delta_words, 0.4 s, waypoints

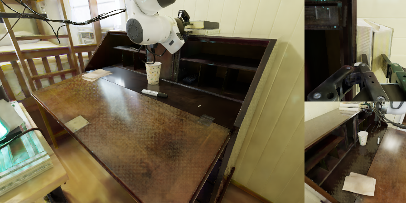R 170 22 755, 66 0 75, 1 -100 0, 23. Camera 299, 0 47 88, 100 0 0

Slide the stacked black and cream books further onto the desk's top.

R right 3 down 2 away 3 cw 1 close 1
